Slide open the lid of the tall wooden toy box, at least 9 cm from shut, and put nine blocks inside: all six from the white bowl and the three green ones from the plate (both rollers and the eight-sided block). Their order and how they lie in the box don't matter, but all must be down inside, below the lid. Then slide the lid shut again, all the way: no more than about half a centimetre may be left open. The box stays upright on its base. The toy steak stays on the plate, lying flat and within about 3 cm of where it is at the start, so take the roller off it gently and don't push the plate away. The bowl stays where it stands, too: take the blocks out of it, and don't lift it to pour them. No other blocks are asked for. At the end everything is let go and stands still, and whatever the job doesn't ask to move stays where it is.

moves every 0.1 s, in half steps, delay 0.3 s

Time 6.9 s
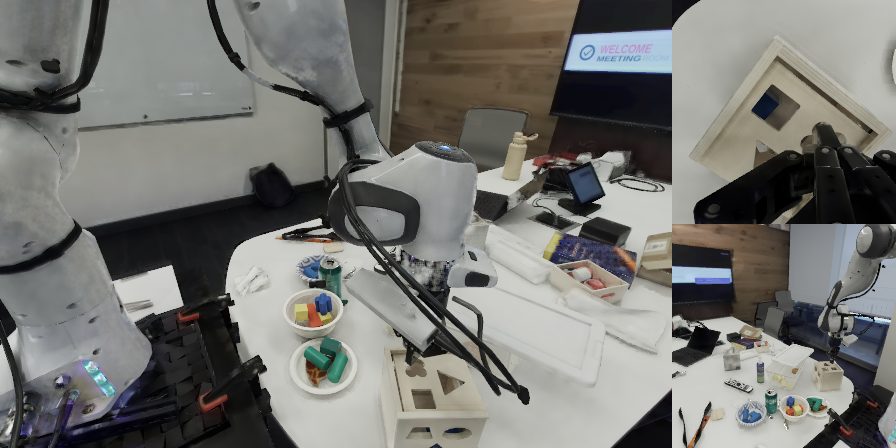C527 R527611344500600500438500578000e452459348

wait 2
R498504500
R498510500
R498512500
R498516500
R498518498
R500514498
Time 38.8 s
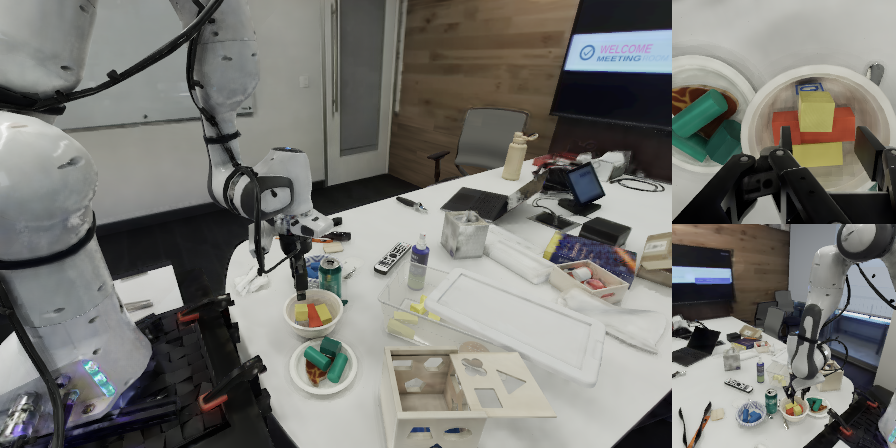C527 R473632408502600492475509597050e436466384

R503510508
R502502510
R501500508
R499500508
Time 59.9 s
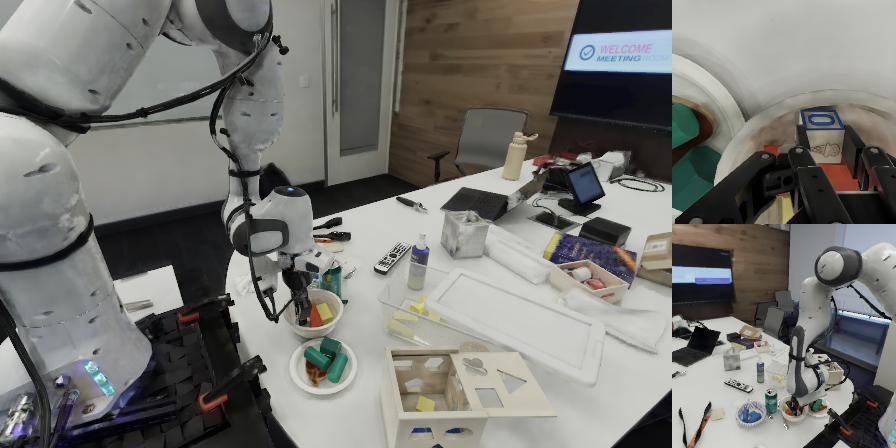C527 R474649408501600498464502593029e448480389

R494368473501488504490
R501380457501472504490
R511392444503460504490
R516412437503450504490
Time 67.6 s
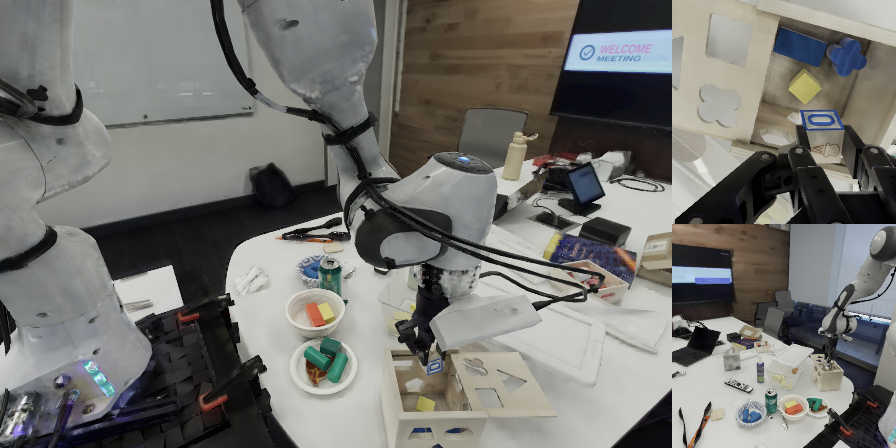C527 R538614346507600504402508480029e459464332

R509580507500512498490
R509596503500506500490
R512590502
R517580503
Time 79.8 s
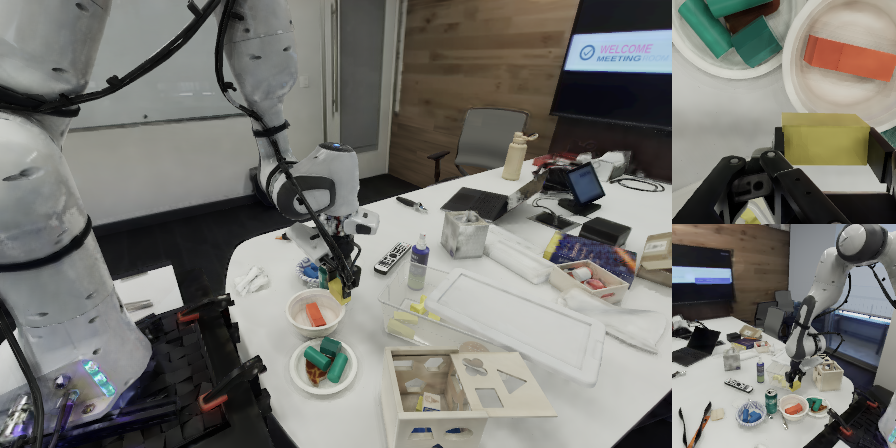C527 R500624403501600501441500581059e447464371

R525450417496450503490
R526452419498450502490
R528452421498450502490
R532456418498450502490
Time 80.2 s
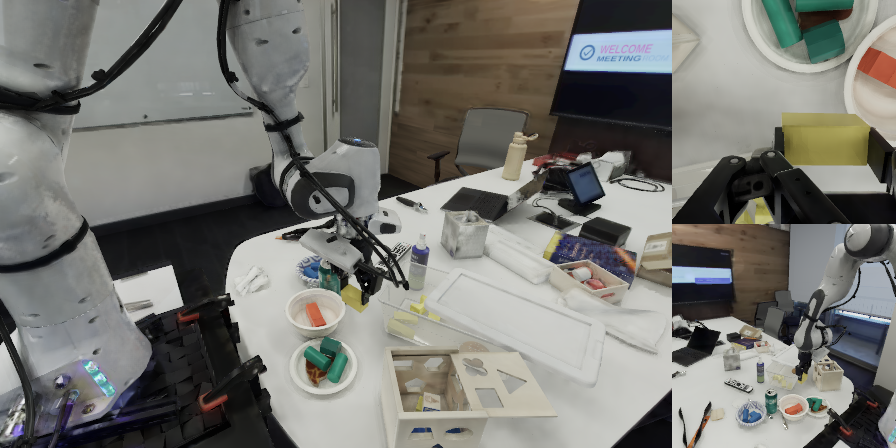C527 R508619391501600501424500565059e449461362

R534458420496450503490
R538462421496450503490
R540464423496450503490
R540468423496450503490
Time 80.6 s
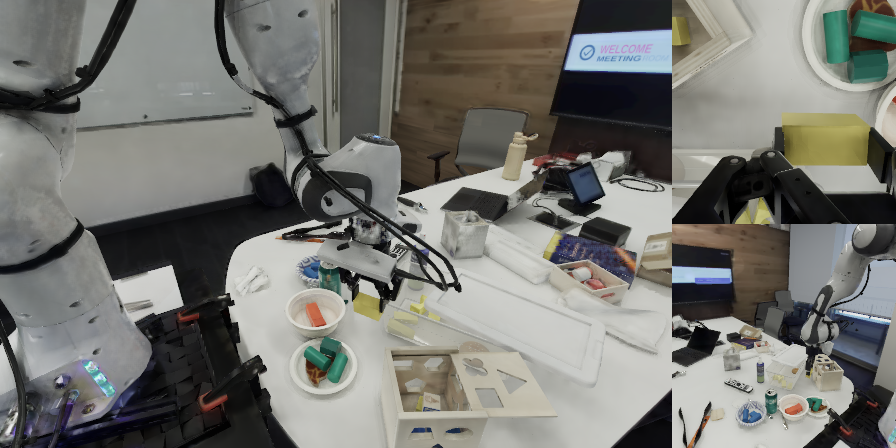C527 R515616380501600501411500545059e451460355

R540470421496452503490
R542474420496452503490
R542478420496452503490
R527482443496466503490
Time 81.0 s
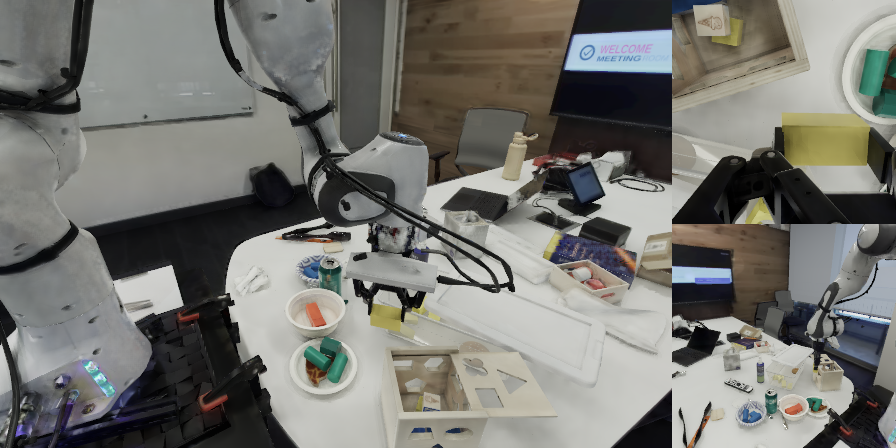C527 R522613370501600501403501526059e452459349

R524488450496474503490
R521494456496480503490
R522496458497482505490
R522496458497486505490
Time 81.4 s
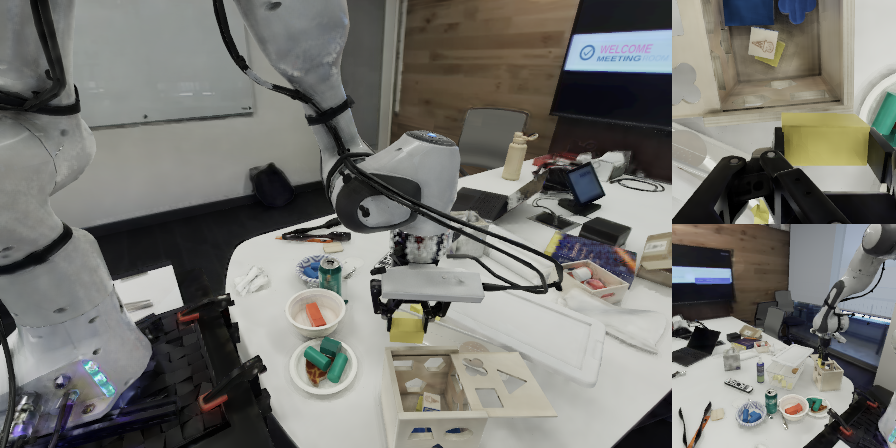C527 R529611358502600501400501505059e454460343

R518496461496490503490
R513496468496494503490
R508496472496496503490
R505496479497496505490
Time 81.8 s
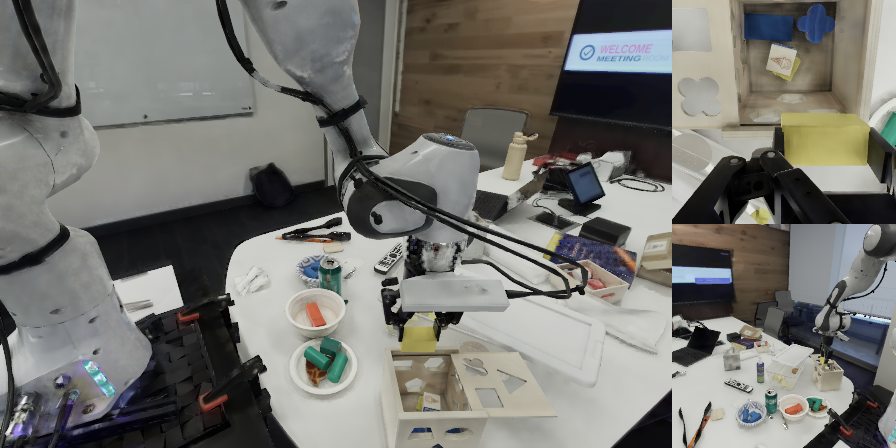C527 R533611353501600502400501499059e455460340

R505496479497496505490
R505494479497496505490
R504494477496496503490
R501494482496496503490
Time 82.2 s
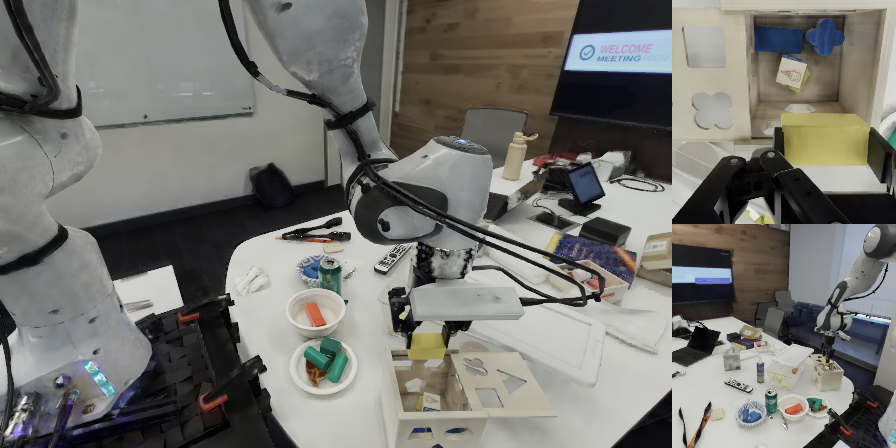C527 R535611350501600502400501498059e456461339

R498494486496498503490
R496494490497498505490
R494494491497498505490
R493494491496498503490
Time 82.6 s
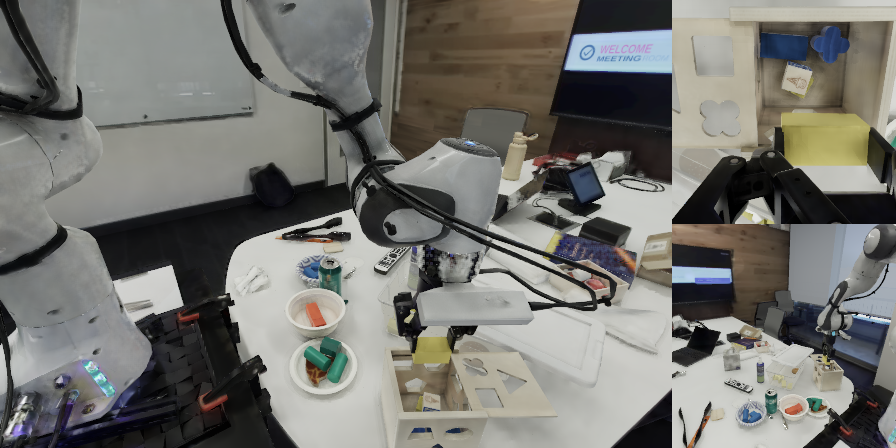C527 R537611348502600502400502498059e457462338

R493494491496498503490
R493494493
R495494495
R496494499
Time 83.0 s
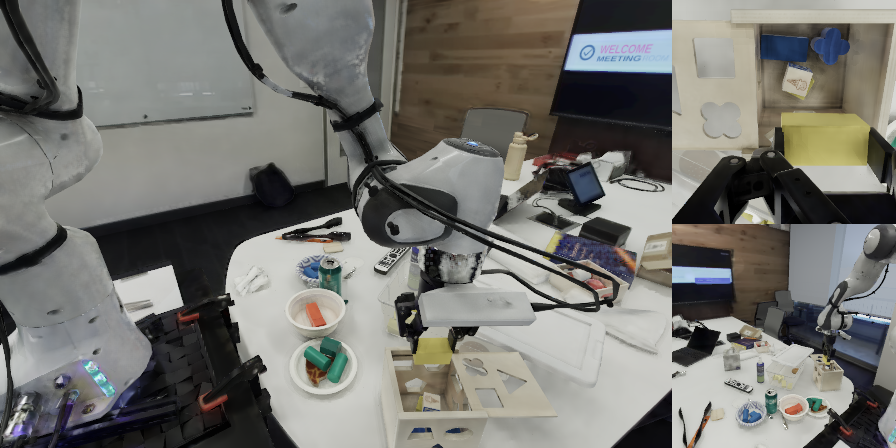C527 R537611348501600501400501497059e457462338

R498494500
R498494500
R498494500
R498494500
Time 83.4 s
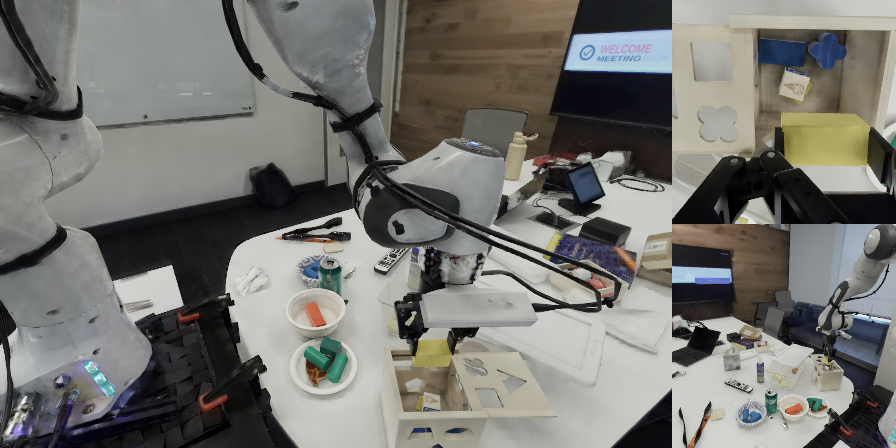C527 R536611347500600500400500497059e457462338

R498496500
R496498501
hold
R496500501
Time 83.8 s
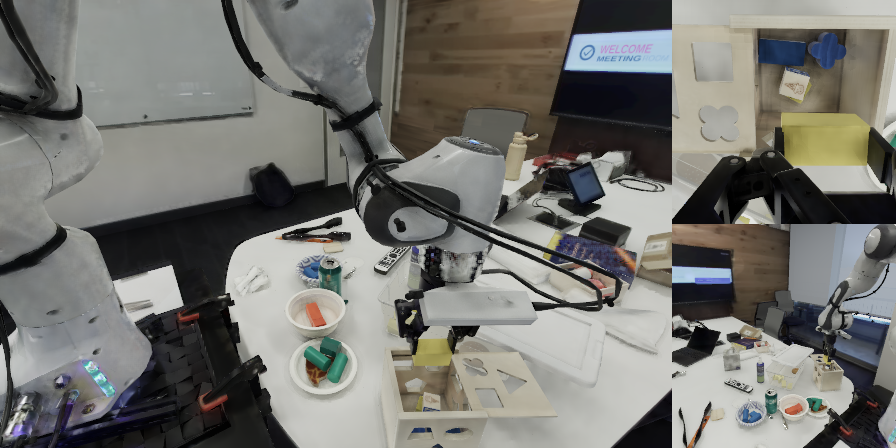C527 R537610347500600500400500497059e457462338

R496500501
R496500501
R496500501
hold
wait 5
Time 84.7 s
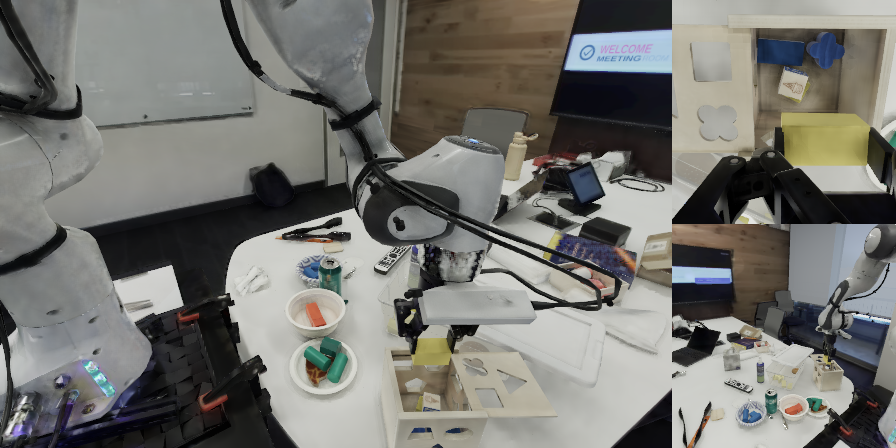C527 R536610347500600500400500497059e457462337

hold
R501508484499500504490
R501516469499500508490
R502530447498500514490
R506540432499500518490
R514560435498498514490
R520576444500496510490
R519586467501496506490
R518590483501496504490
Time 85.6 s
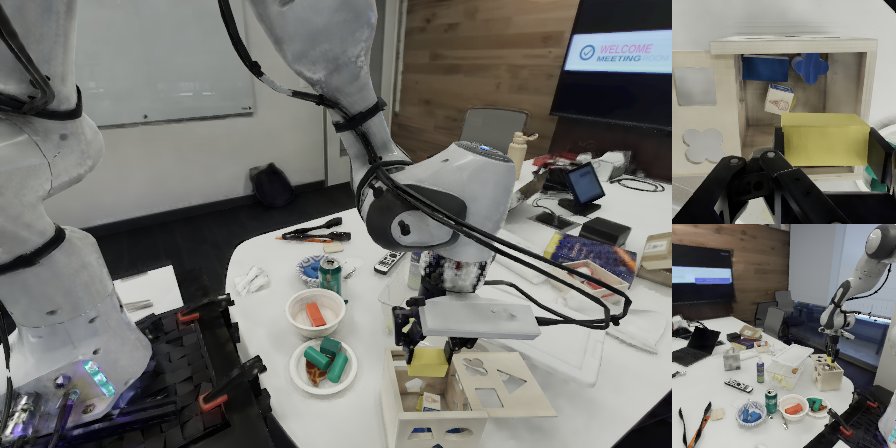C527 R533612340493600499400493499059e458463336

R521580493
R523570494
R525550494
R525536494
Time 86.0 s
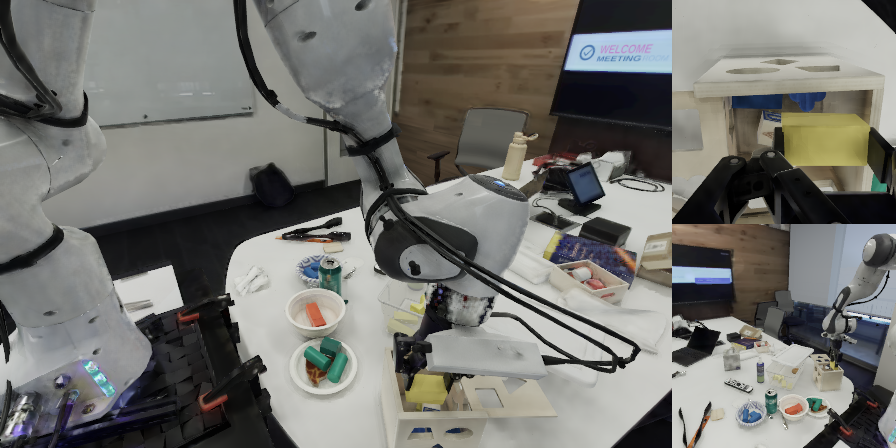C527 R532622336489599499401489500059e463468334

R525524494
R523520492
R521518493
R521518493
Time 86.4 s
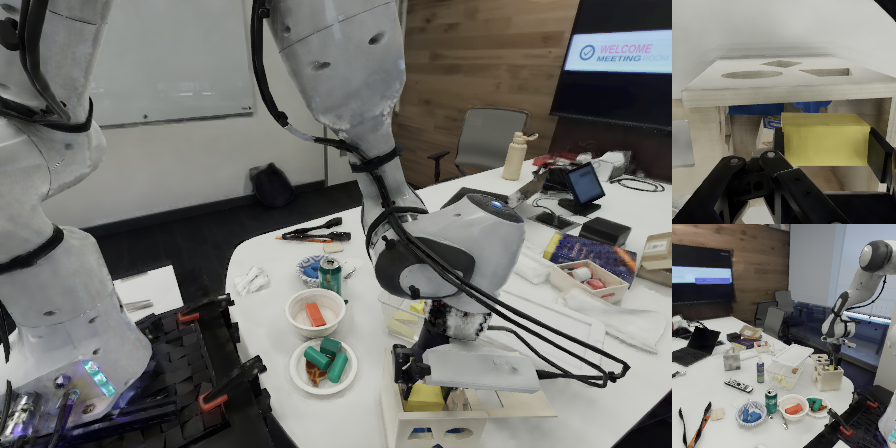C527 R533626336489599499401489499059e466471334

R517528493
R514536496
R508536499
R504532501
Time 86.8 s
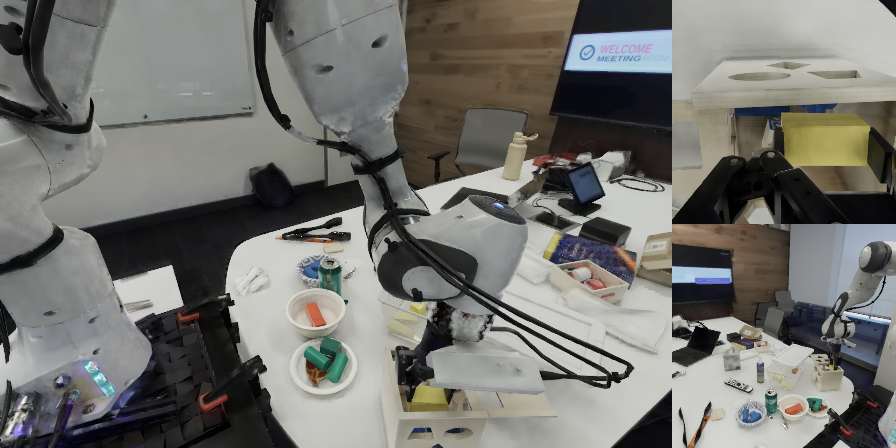C527 R534627336490599499401490499059e467472334

R504520501500498500514
R504510499500498500508
R504502499500498500508
hold
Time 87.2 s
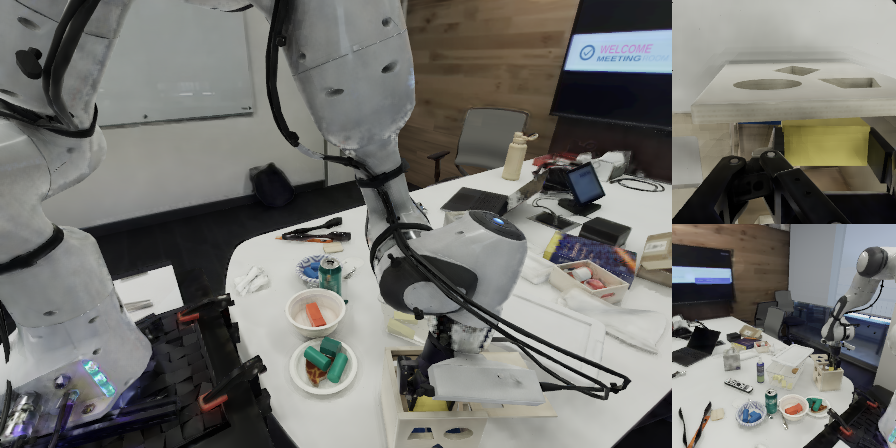C527 R535632336490599499401490498059e470475334

hold
hold
hold
hold
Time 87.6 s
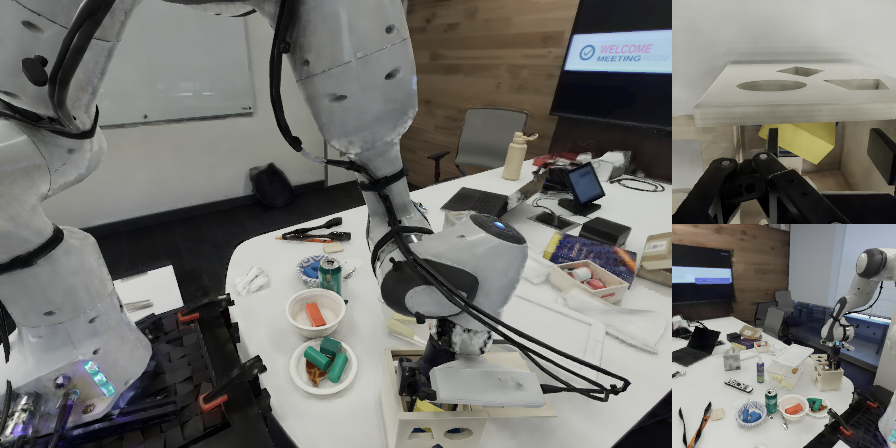C527 R536632336490600499401490498067e470476334

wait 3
R494486501
R488470500
R486444502
R486418502
R472402515
R458394529
R441408550500498502483
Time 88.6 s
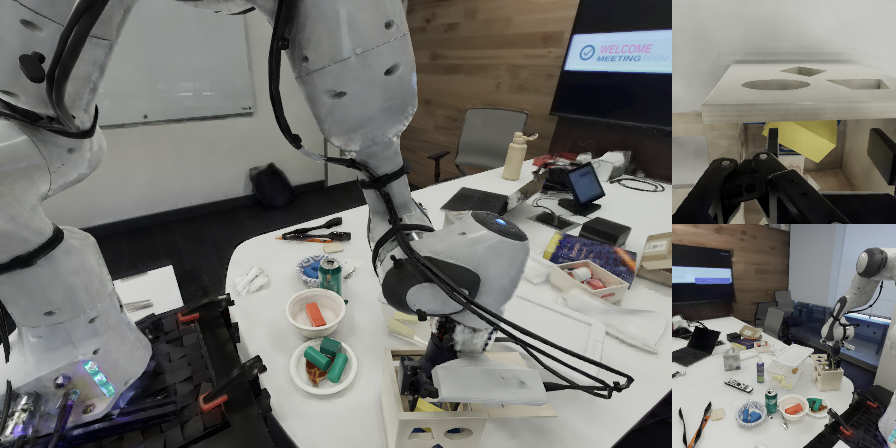C527 R537629335491600499400491497067e468474334

R428424568502498500483
R419446579502498500486
R416462582502498500500
R418472582502496498500
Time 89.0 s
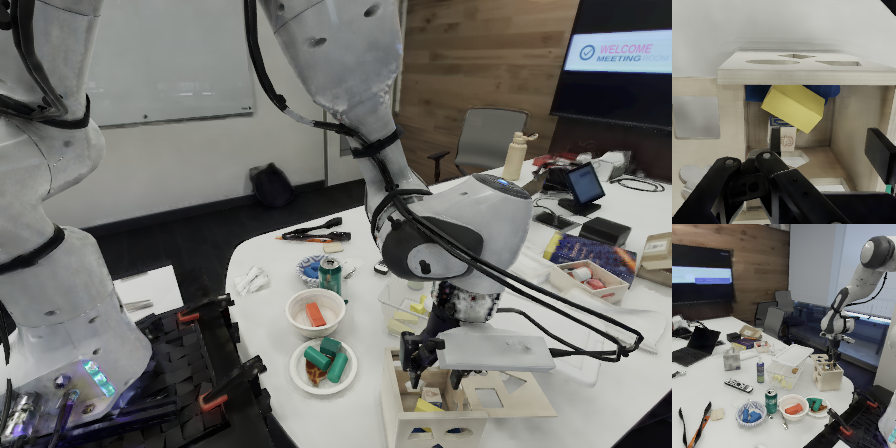C527 R534617340492600499401492494054e462467336

R424480581501496496500
R426484581501494494500
R429486578501494494500
R429488576501494492500
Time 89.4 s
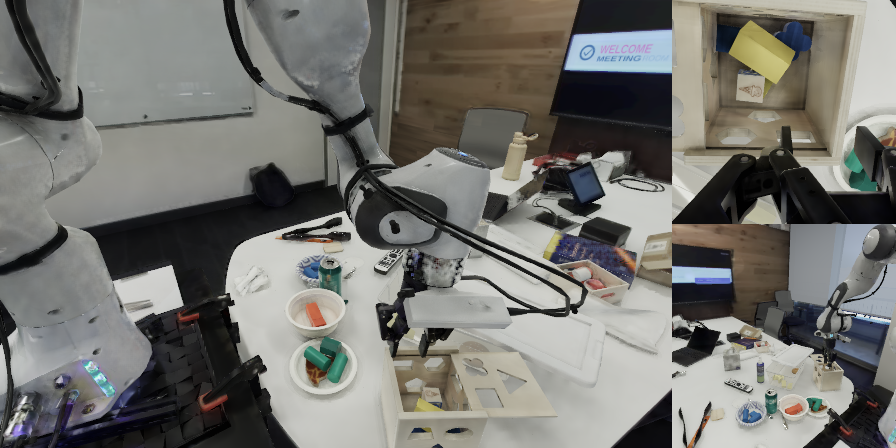C527 R525615353491600499401491490050e457462340

R431490574501494492500
R431494574501494492500
R431496574501494494500
R433500573501492494500
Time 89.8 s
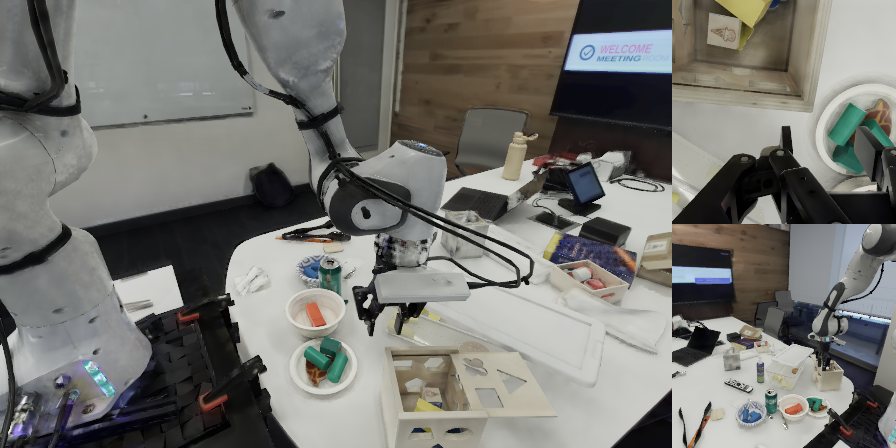C527 R517615365493600499401493484050e454460344

R435504573501492494500
R436508571501494494500
R436512571501494494500
R438516570503494493500
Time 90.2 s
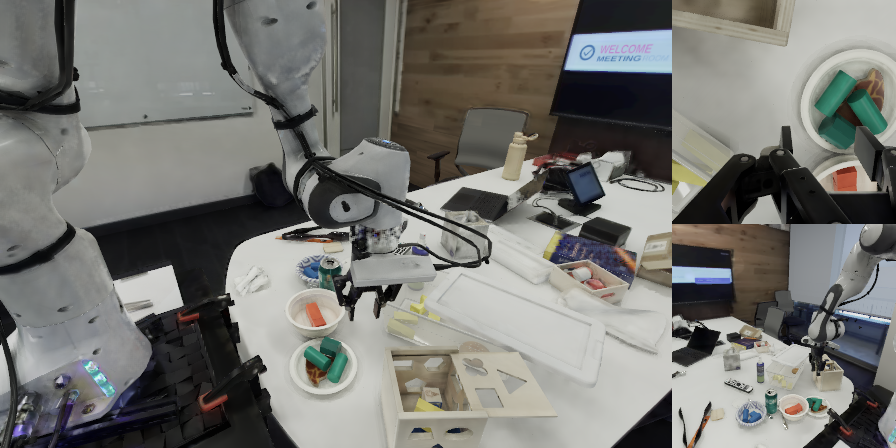C527 R508617377495600499403495478050e452459349

R440522570503494493500
R442530568503494493500
R444534568501494494500
R444538566501494494500
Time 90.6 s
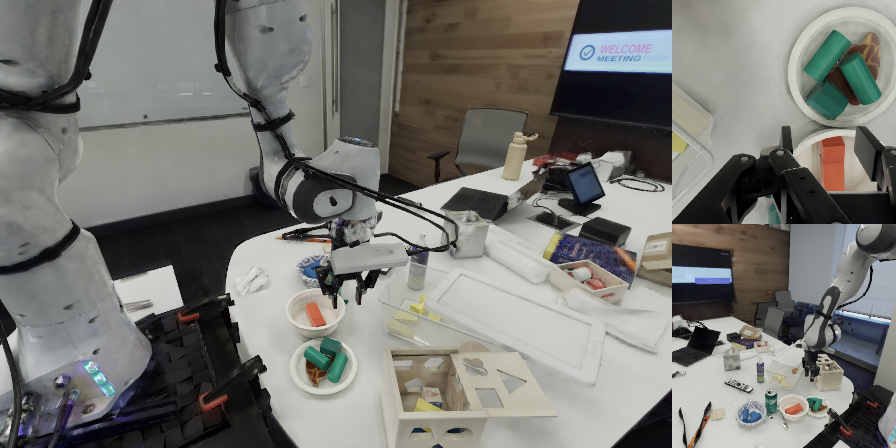C527 R500620389498600500404498472050e450460355

R446538567501494496500
R460526545
R468524539501500496500
R475520536
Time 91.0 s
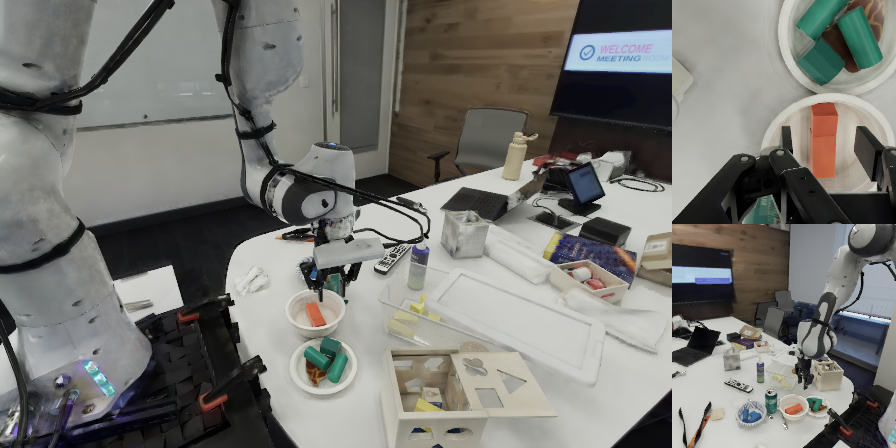C527 R491625400500600500406500467050e450462363

R478520538501502496500
R478520538
R481518535
R488516528
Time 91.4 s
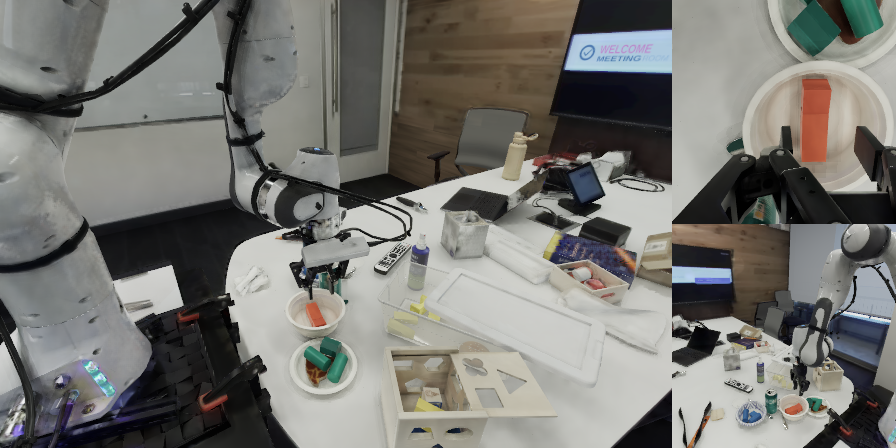C527 R486628406501600500407501465050e449465369

R492514524
R495510517
R495508517
R495508517
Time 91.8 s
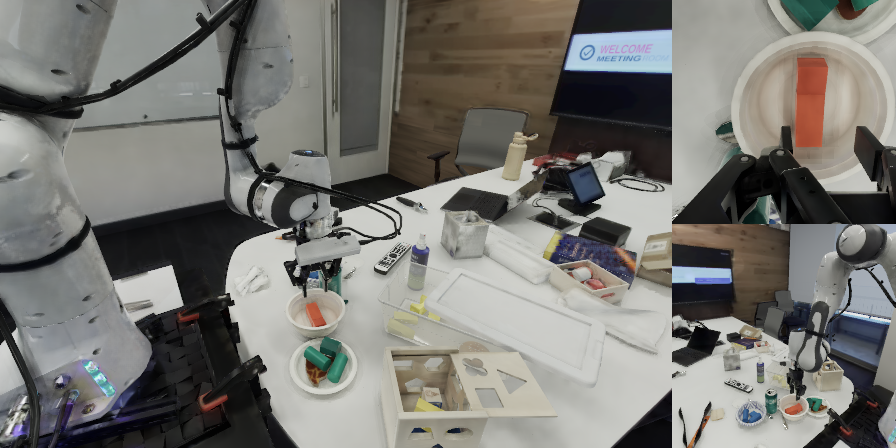C527 R483630410502600500407502464050e449466373

R493508517
R494508515
R498506511
R499504508
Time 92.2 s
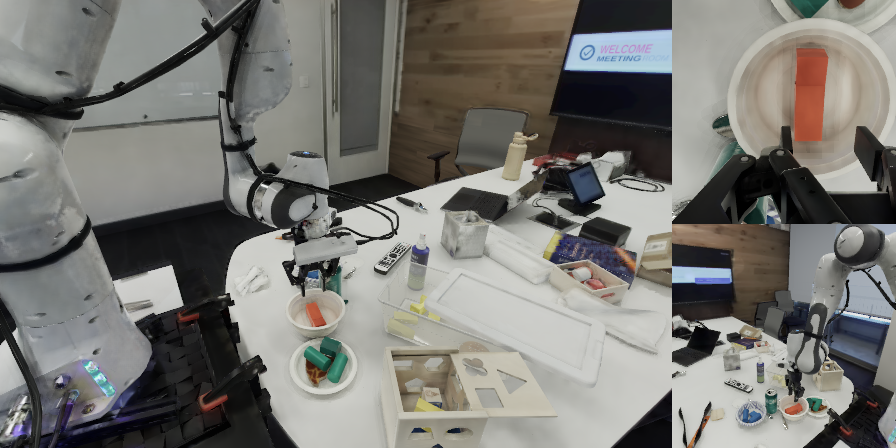C527 R481632412502600500407502464050e448467375

R503502506
R503500504
R503500504
hold
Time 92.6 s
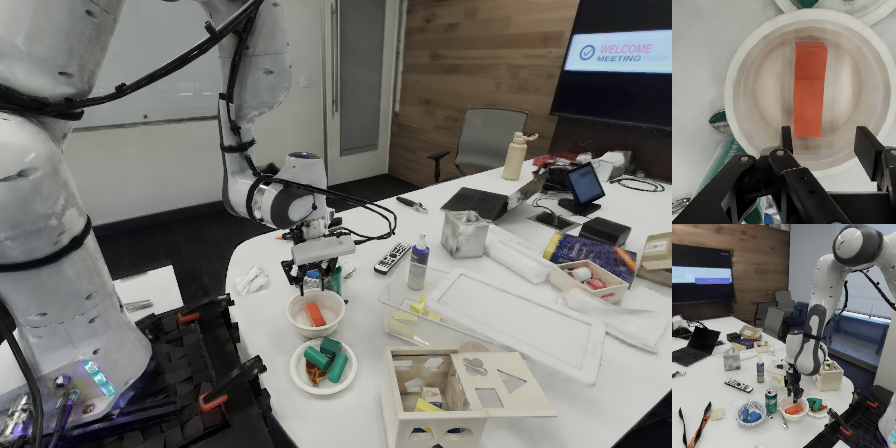C527 R481632413502600500407502463050e448468376

hold
hold
hold
hold
hold
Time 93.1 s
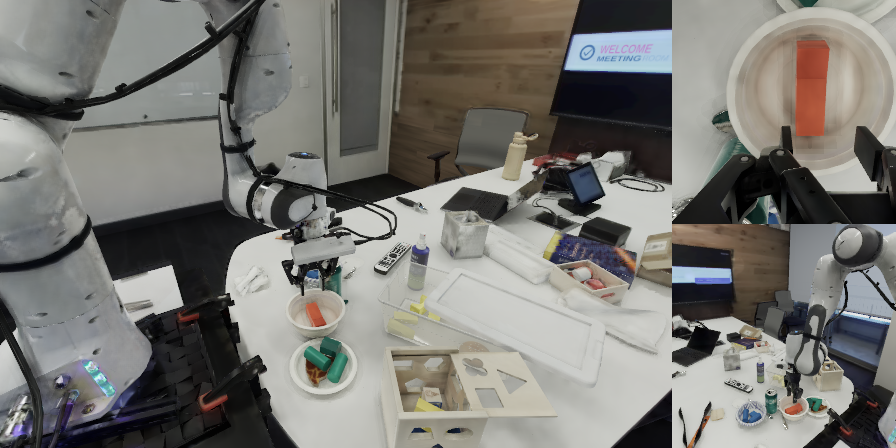C527 R481632414502600501406502466050e448468376

hold
R502520502499496504500
R505542505497496507500
R505564505499496506500
R503580504499496506500
R502578502501496504500
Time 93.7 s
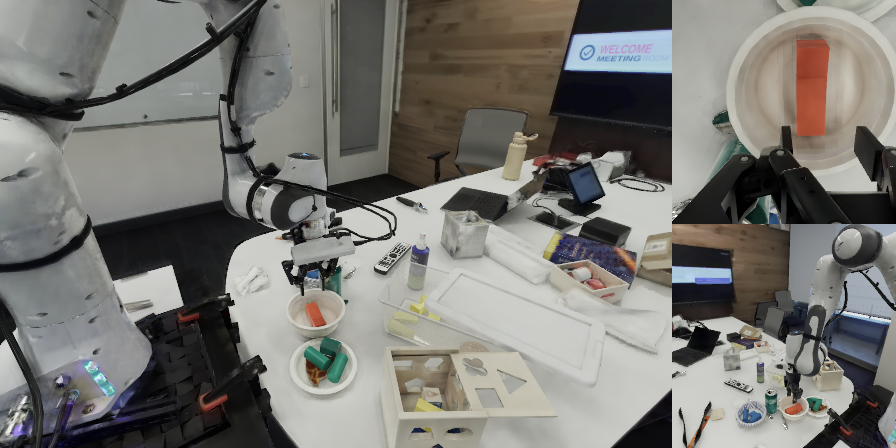C527 R481633414502600500406502466050e450470377

R502570502
R504546501
R506524501
R507508503
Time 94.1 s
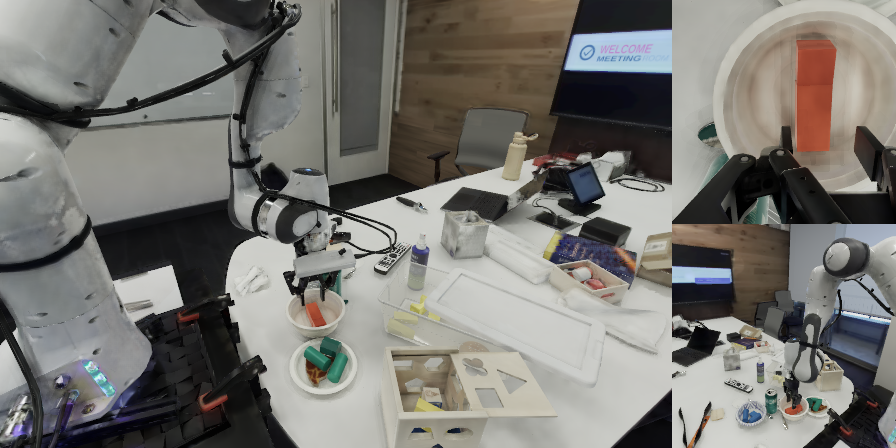C527 R481644414500600500406500466050e453477381

R507500503
R504498501
hold
R502508498
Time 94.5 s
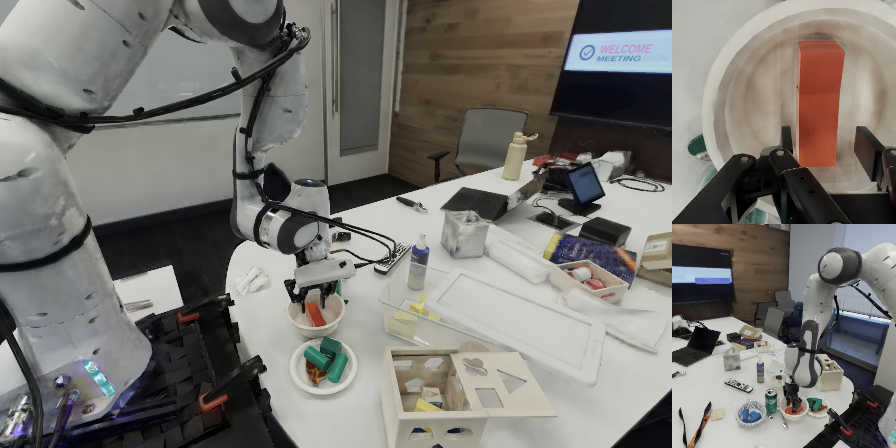C527 R481647414500600500406500466050e456481383

R502518498
R502524498
R502526498
R502520500500498500460
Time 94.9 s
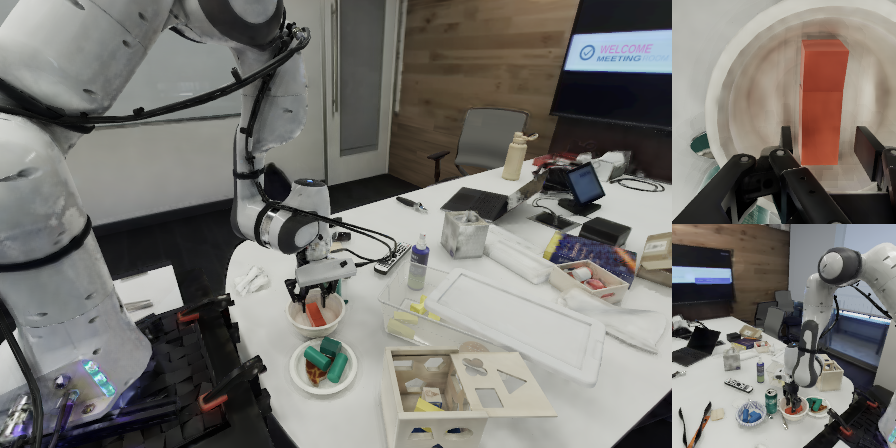C527 R481647414500600500406500465050e456481383

R502514500500498500460
R502508502500498500460
R502504502500500500464
R500502502500500500471
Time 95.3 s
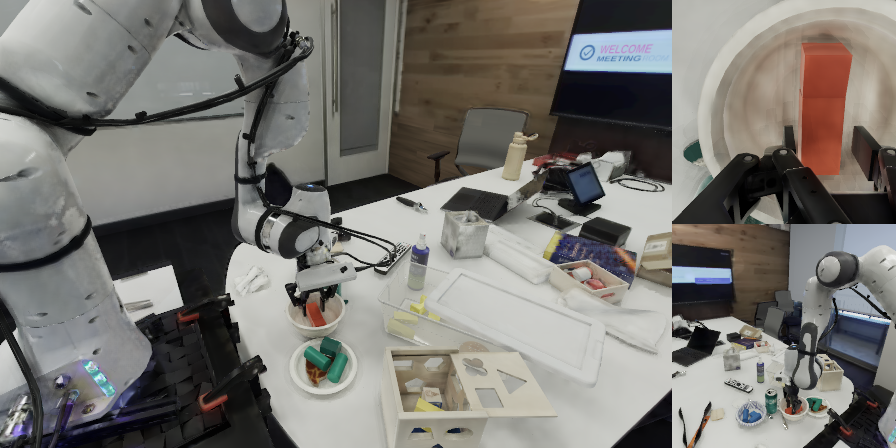C527 R481650414500600500407500464036e457483384

R500502502500500500471
R500502500500500500471
hold
hold
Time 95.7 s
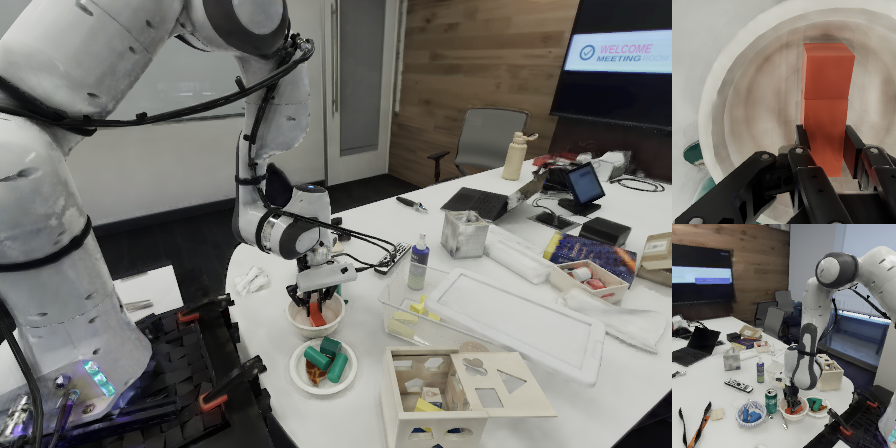C527 R481650414500600500407500464029e456482383

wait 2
R495492497
R493482495
R493460493
R493440493
R491412493
R488388490
R490376477
R494370464
R506378446496504503490
R515390431498508500490
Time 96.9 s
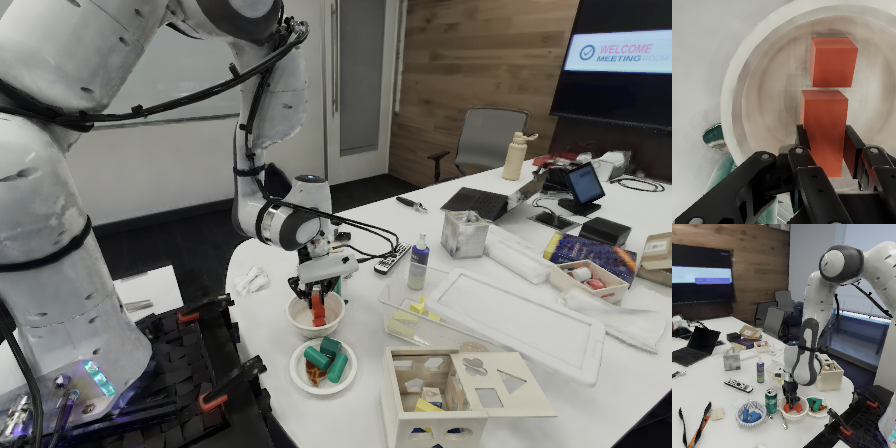C527 R483642416501600501407502464029e454476380

R524408419498510500490
R529422414498510500490
R533434414498512500490
R535440415498512500490
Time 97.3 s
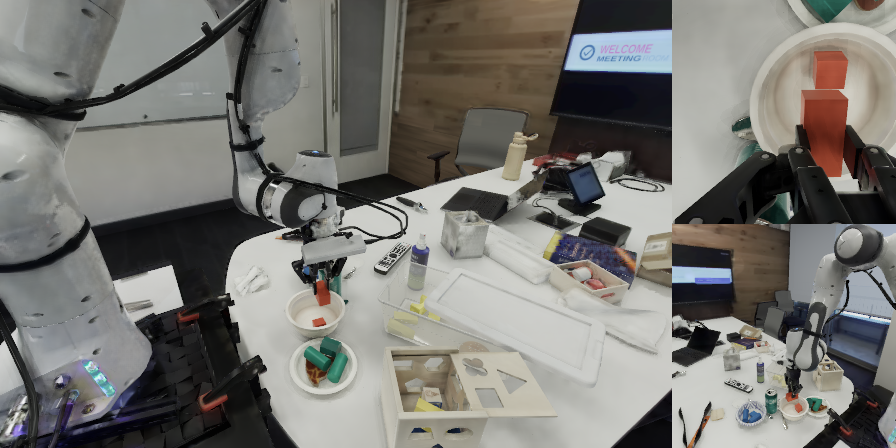C527 R488629411502600501406503466029e451467372

R536444417498512500490
R536446419498512500490
R536448419500512498490
R536450419500512498490
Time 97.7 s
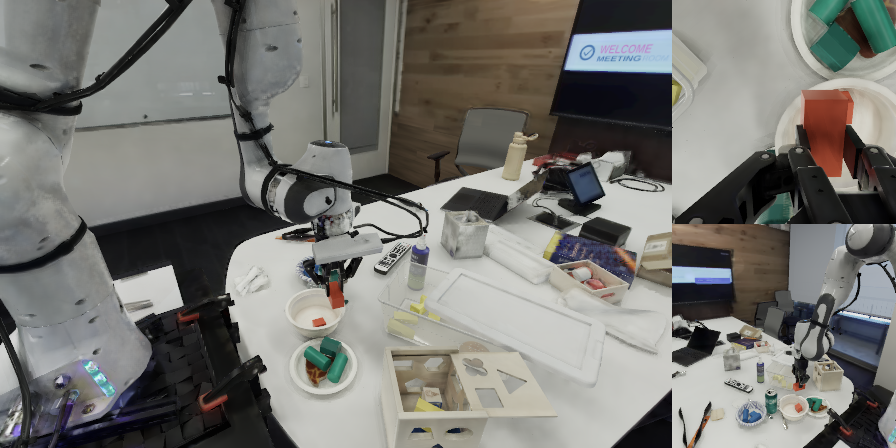C527 R497622399504600501404504473029e450462362

R536452419500512500490
R538454417498514500490
R540458419500514500490
R542460420500514500490
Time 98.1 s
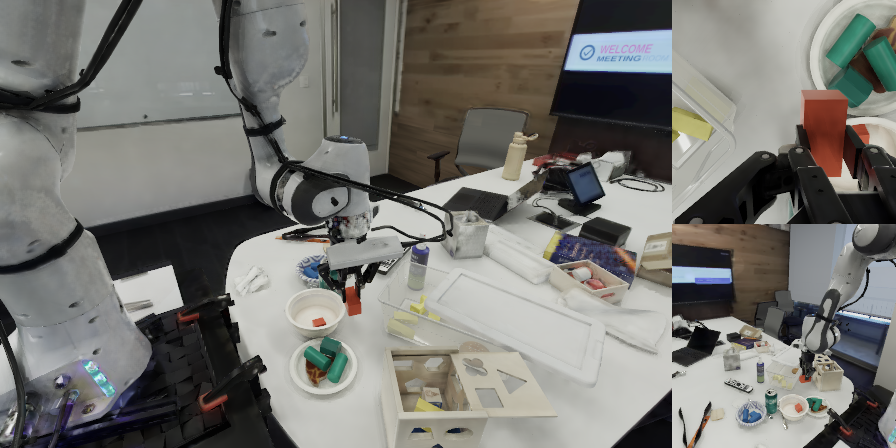C527 R507618388507600501403507478029e450459355

R544464422500514500490
R549466424500514500490
R549470425500514500490
R551472425500514500490
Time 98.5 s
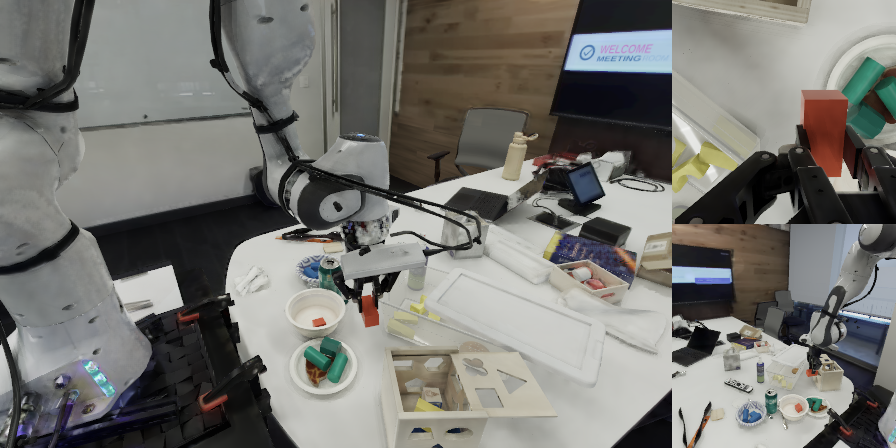C527 R515614376509600501402509484029e450458349

R551478425500514500490
R551482425500514500490
R548488432500512502490
R543492441502510502490
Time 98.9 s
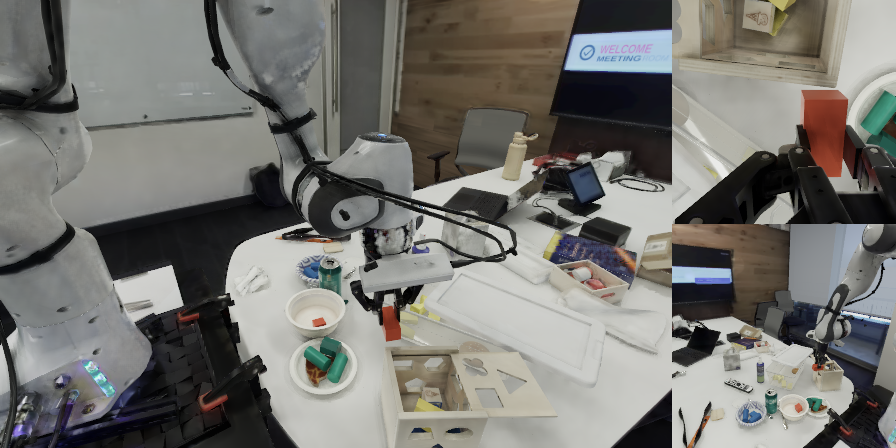C527 R524612365512599500401512490029e451458345

R537496452503508504490
R529498463503506504490
R522500474503504506490
R516498483503502506490
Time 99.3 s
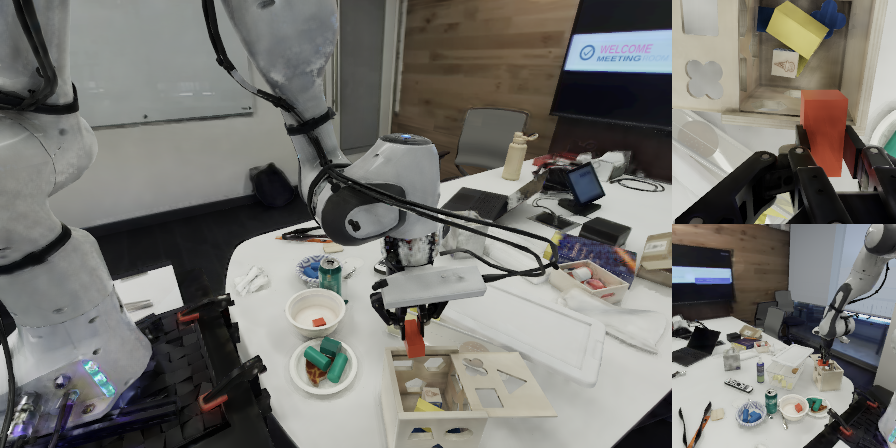C527 R532610354514599499401514494029e453459341

R512498488503502506490
R507496493
R505496493
R505496493503502506490
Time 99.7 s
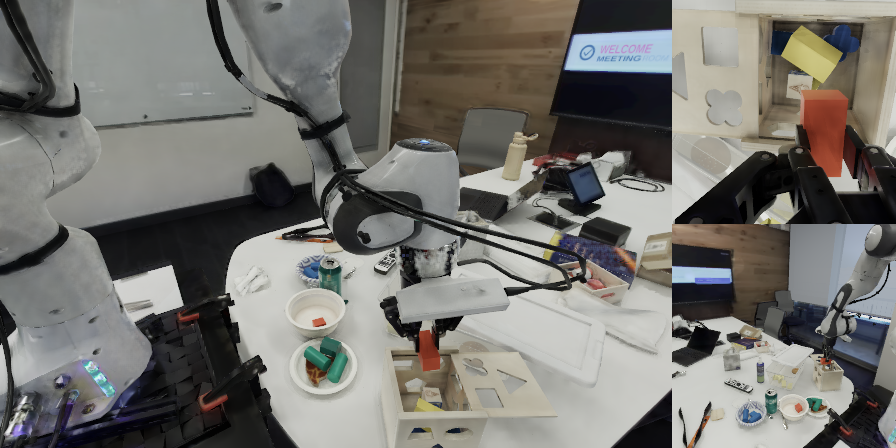C527 R536611349514599499401514495029e455460339

R505494493503502506490
R505494493503502506490
R500494498503502504490
R496496503503502504490
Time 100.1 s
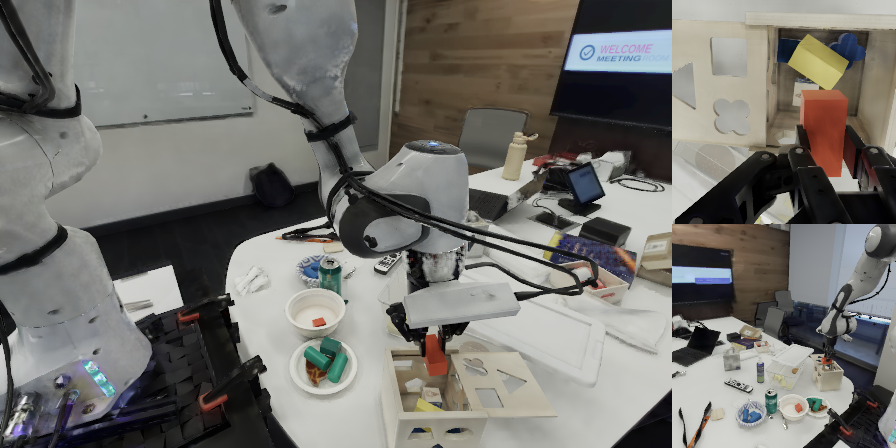C527 R538611347514599499401513495029e456461338

R493496507503502506490
R493496507503502504490
R495494507503502504490
R495494507503504504490
